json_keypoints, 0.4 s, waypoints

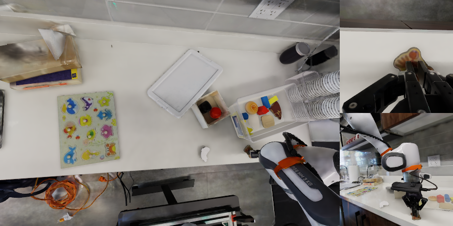R 369 -314 18, 0 0 -100, -1 100 0, 11. Camera 454 200 700, 16 -17 -97, -4 -99 17
{"arm": {"points": [369.9, -313.9, 138.3, 369.6, -329.6, 18.3, 369.1, -298.2, 18.3]}}

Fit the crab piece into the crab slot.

{"arm": {"points": [369.3, -310.3, 195.2, 368.8, -320.2, 75.2, 368.6, -300.1, 75.2]}}
